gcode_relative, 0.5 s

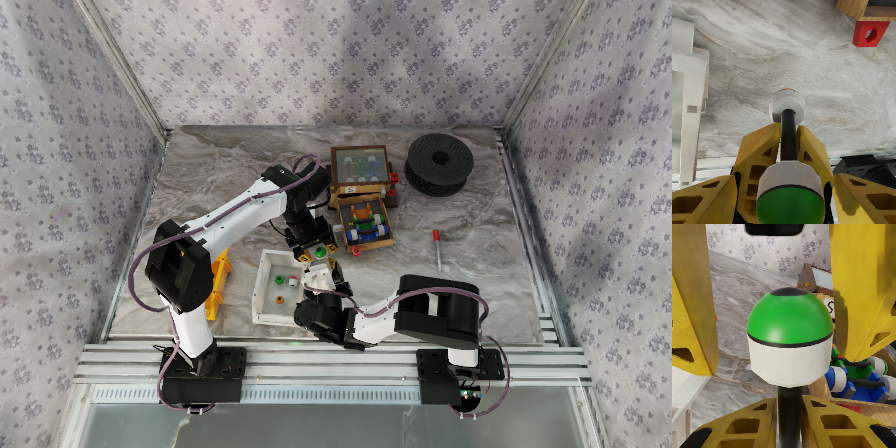R 223 12 105, 98 8 -16, 12 -95 30, 10. L 231 29 145, -24 -33 -91, 28 -92 26, 46. Camera -138 -15 952, 49 1 -87, 1 -100 0

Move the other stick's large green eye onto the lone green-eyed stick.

T1 G91 G1 X0.0 Y0.0 Z0.0 A-0.1 B0.1 C0.2 S0.0
T2 G91 G1 X-0.4 Y0.3 Z-0.3 A-0.1 B0.1 C0.0 S21.0
